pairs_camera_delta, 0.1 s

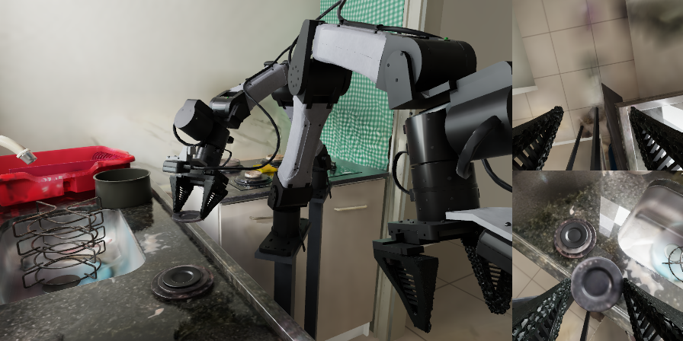R -138 84 720, -26 92 -30, -89 -10 45, 68. L 201 136 339, 9 99 -8, -96 6 -28, 93. Camera 348, 0 -97 -23

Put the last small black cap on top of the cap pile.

R: position x=+2 y=+3 z=-14 rotation rx=+0.0 ry=-4.0 rz=-1.0 grip=-13 | L: position x=+0 y=+0 z=+0 grip=+1
